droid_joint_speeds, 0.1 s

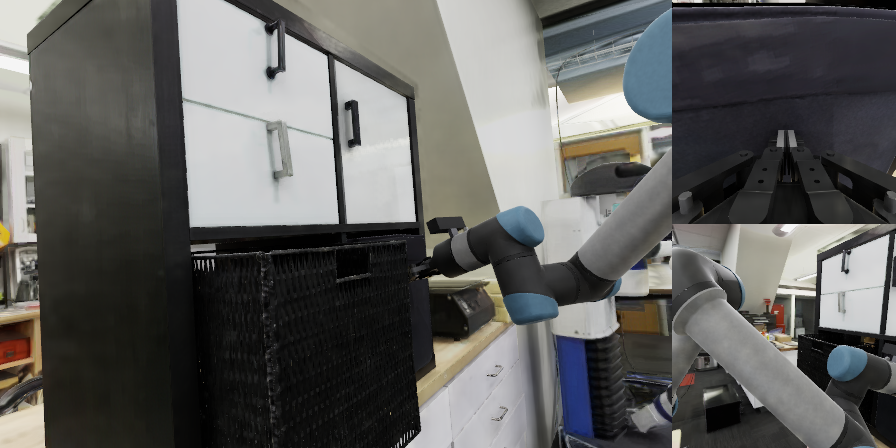R joints -218 -55 96 -200 -70 -8, 757 -312 271, 90 -26 -34, -28 -96 0, 1. Camera 376 524 370, 56 -83 4, -83 -56 -7

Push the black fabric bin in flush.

[0.00, 0.00, 0.00, 0.00, 0.00, 0.00, 1.00]
